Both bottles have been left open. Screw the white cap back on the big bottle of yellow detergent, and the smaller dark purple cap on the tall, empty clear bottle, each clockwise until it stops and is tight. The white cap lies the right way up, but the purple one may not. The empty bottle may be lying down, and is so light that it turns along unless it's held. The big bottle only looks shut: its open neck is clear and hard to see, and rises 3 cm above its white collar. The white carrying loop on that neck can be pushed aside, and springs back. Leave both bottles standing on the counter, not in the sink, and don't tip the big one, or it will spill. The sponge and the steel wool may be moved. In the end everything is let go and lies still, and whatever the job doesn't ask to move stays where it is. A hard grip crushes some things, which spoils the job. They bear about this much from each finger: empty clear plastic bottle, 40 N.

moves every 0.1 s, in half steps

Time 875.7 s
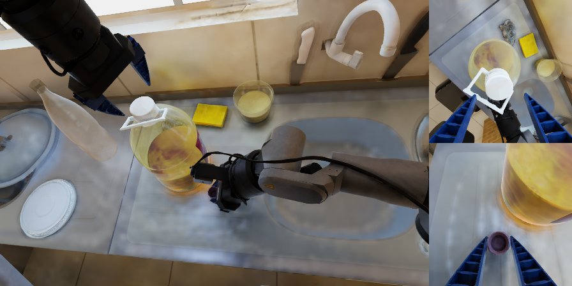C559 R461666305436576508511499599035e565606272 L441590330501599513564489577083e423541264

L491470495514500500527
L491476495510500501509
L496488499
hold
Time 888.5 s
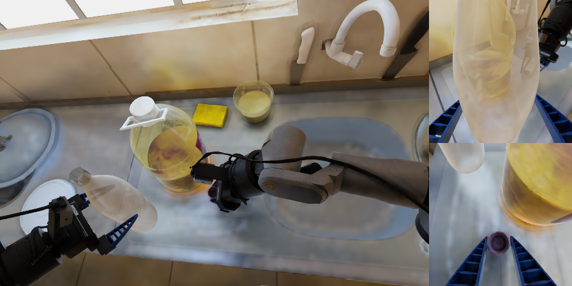C559 R461666305436576508511499599035e565606272 L416636295569534564568500427100e397641202

hold
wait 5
L468492474498498500500e490486485
L415466425e471456462
L405452412500500502500e468448456
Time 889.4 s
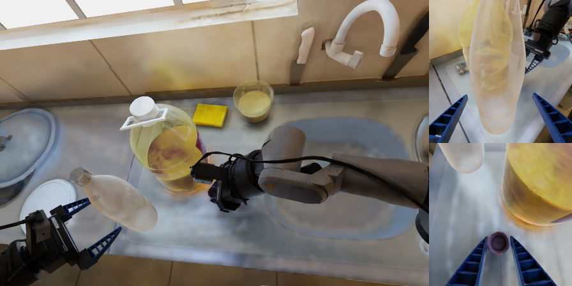C559 R461666305436576508511499599035e565606272 L406632286569534564568499427100e394637199

L447470455e483470476
L486492490
hold
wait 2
R479482491501498508490e498504500
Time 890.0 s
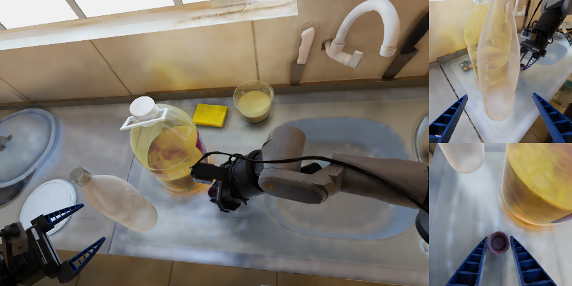C559 R461666304435576508511499599035e565606272 L402630282569535564568500427100e392634196

R427426466503490534490e497518496
R374344434505482566490e499536490
R361262416506480590490e498550484
R398192417510486606490e499558478
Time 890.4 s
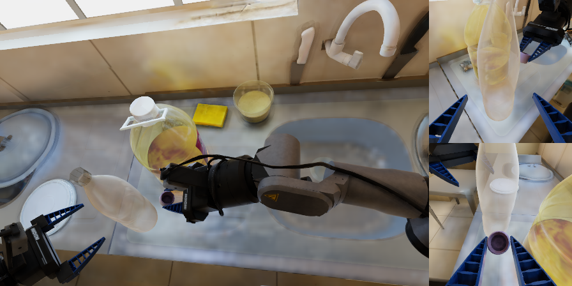C559 R438628292406534502501496600035e565613270 L402630282569535564568500427100e392634196

R465156432513494613490e502562473
R501294464507498568490e502538482
R543310478506504562490e502536482
R584264479511508579490e503544475
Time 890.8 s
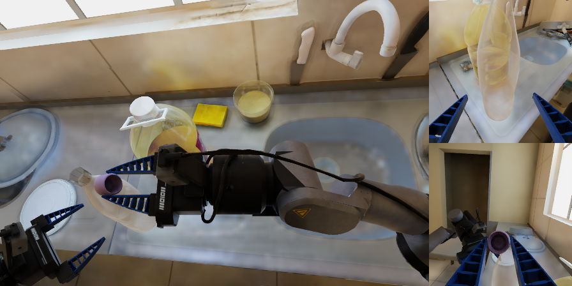C559 R440576283403476502505489599035e565621266 L402630282569535564568500427100e392634196

R608274481510510575490e501542476
R580374493504508544490e500528484
R536452497502504518490e501512492
R508492499
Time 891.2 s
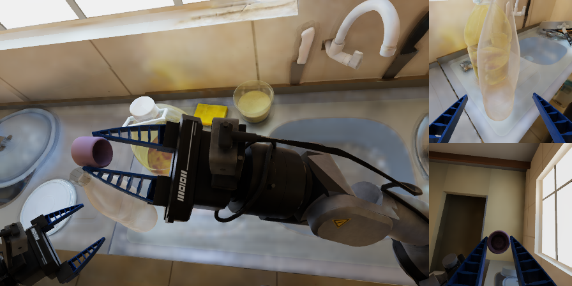C559 R453552282414450505513488598035e565626263 L402630282569535564568500427100e392634197

hold
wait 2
L505486505502502498500e495498507
L515450522503506492500e478486529
L530404542502512486500e457470556
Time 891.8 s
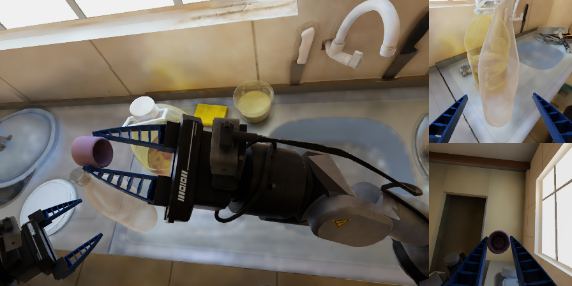C559 R453552282414450505513488598035e565626263 L404623285572531562566497425100e389631201

L543366551504520483500e444452578
L556344543504524481500e443438588
L562340528500524484500e451428587
L560354512498522488500e462426576
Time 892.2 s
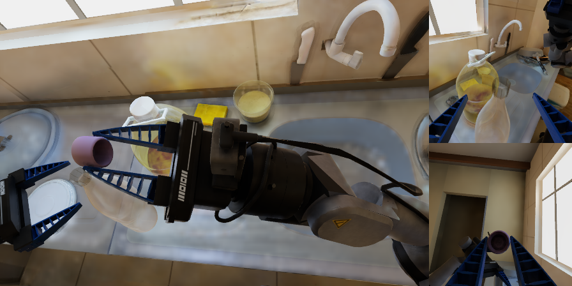C559 R453552282414450505513488598035e566626263 L416592291584521549552489415100e378619216

L553382503497518492500e474436558
L534428499497510494500e487458536
L514470500e496484513
L502494500
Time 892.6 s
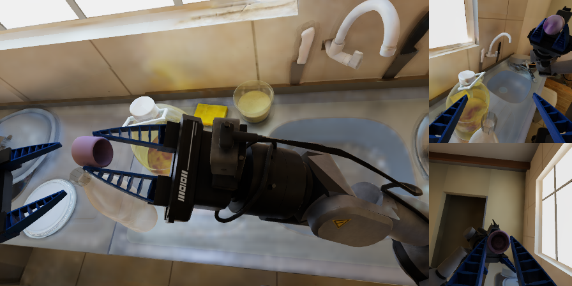C559 R453552282414450505513488598035e566626263 L422579291588519543546487412100e375611223

hold
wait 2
L502498502498502498500e501500504
L510494499491504493500e501500508
L520490497484508486500e502502514
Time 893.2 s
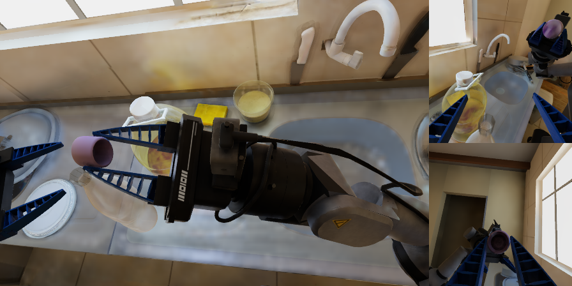C559 R453552282414450505513488598035e566626263 L423578291590518541544481412100e375611224

L527486494475510479500e503502520
L533480493466514474500e503502526
L537474493462518473500e504502532
L541470490458520471500e505500536
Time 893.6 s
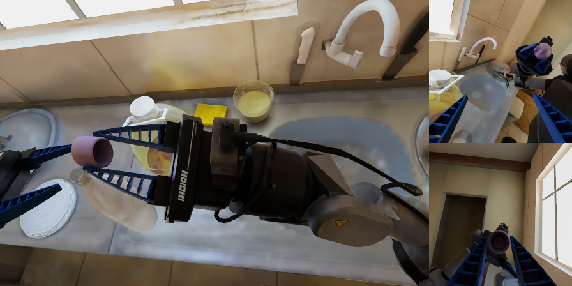C559 R453552282414450505513488598035e566626263 L430573289596509527528451417100e376611230

L541466488452522472500e507500537
L539466489448524473500e507498539
L537462487448526475500e507496539
L535462487447528479500e509494539
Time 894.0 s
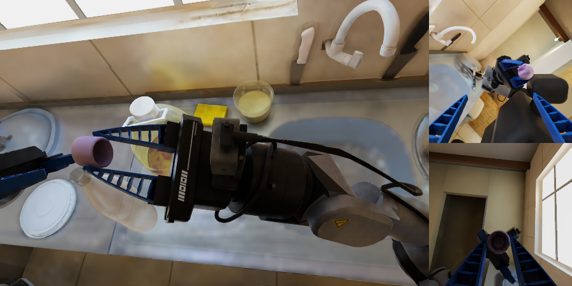C559 R453552282414450505513488598035e566626263 L438566286600497508502419441100e378611237

L531464488449528483500e509492537
L527466490452526486500e509492535
L523468491454526490500e508490531
L519470491461524493500e508490527
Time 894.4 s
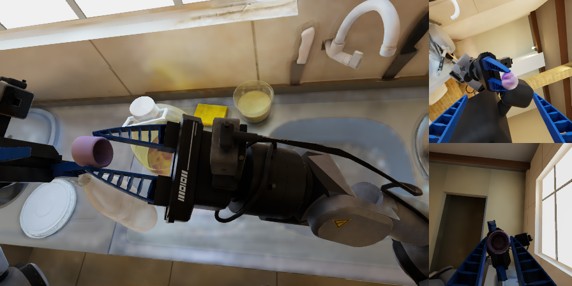C559 R453552282414450505513488598035e566626263 L443558283599487492486404475100e379610243

L514476496467518494500e507492521
L510482497477512497500e506496515
L506490499488508498500e503496510
L502494500496504499500e501498504
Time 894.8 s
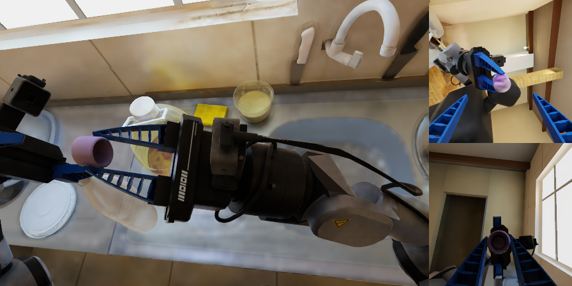C559 R453552282414450505513488598035e566626263 L445555282598483486482402490100e380609246

hold
hold
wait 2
L522496499e503502504
L562488496e508508511
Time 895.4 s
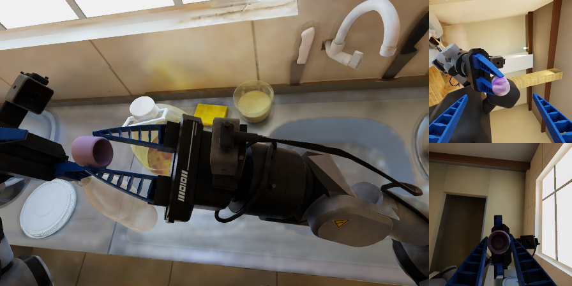C559 R453552282414450505513488598035e566626263 L448554282598483486482402490100e380609247

L571486488e510510513
L539494489e505506507
L510500497
hold
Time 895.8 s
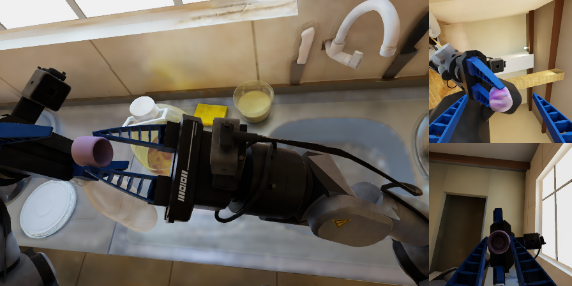C559 R453552282414450505513488598035e566626263 L455553281598483486482402490100e381610248

hold
hold
L500500500500500500460
L500500500500500500460
L500500500500500500460
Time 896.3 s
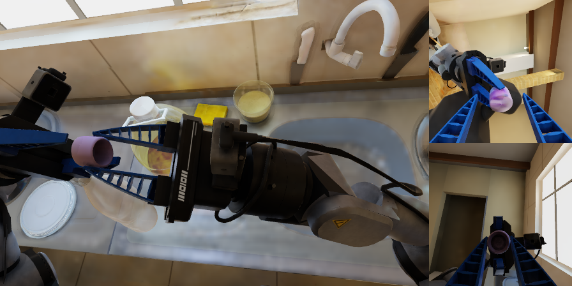C559 R453552282414450505513488598035e566626263 L455553281598483486482402490062e381610248

L500500500500500500460
L500500500500500500460
L500500500500500500460
L500498498500500500464
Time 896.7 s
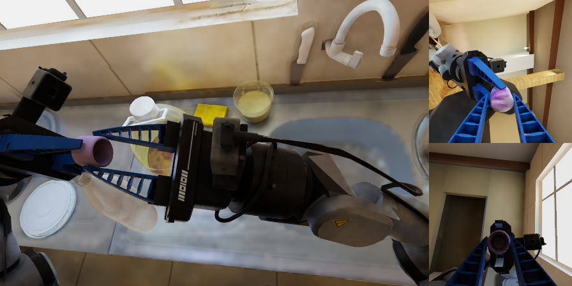C559 R453552282414449505513488598035e566626263 L455553281598484486482402490037e381610248

L500498498500500500464
L500498500500500500464
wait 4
R498500500500500500540
R498500500500500500540
R500500500500500500540
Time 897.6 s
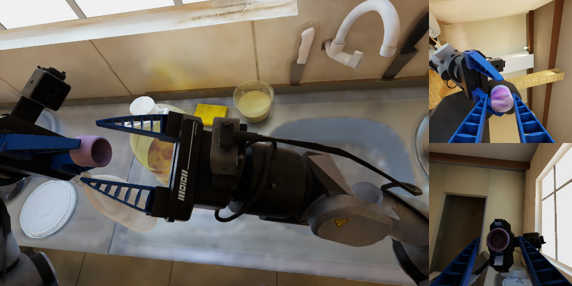C559 R453552282414450505513488598067e565626263 L455552281598483486482402490037e381610248

R500498498500500500540
R500498500500500502526
R500500500500500502512
hold
